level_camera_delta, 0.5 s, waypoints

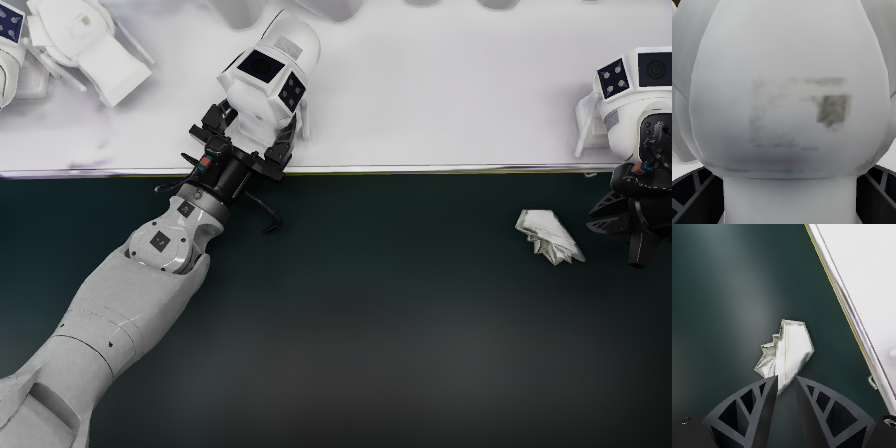R 343 749 246, -36 92 13, 34 0 94, 13. L -95 777 431, 49 -1 87, 87 0 -49, 75. Camera 836, 0 95 31, 100 0 0

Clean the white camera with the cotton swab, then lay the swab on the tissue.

R500500500500500500501 L491505485499500500502
